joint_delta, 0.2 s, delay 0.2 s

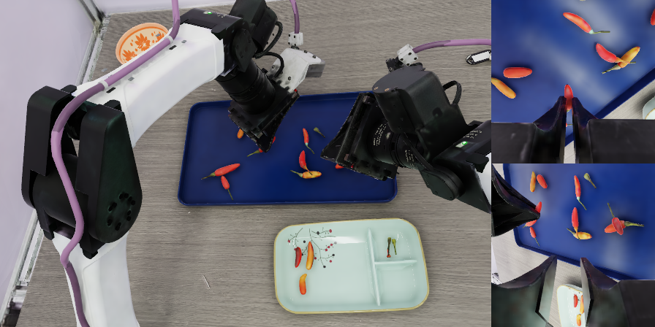R joints 39 100 59 0 -4 54, 326 18 94, 53 54 -65, -2 -76 -65, 27. L joints -21 122 97 -57 13 23, 375 138 52, 4 -26 -96, -71 -69 15, 7. Camera 0 0 704, 44 22 -87, 10 -97 -20

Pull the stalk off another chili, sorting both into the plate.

R500500500500500500501 L516501514506613313499
